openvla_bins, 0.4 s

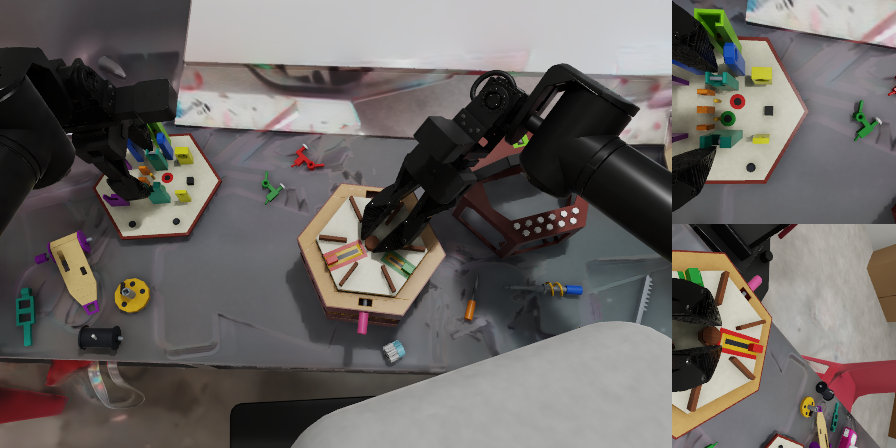R 53 23 800, -60 66 45, -62 -74 26, 20. L -303 -85 918, 17 32 93, 7 94 -34, 73. Camera 914, 0 -31 -95

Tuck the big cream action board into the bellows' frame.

128 129 131 128 128 128 0 128 128 128 128 128 128 86
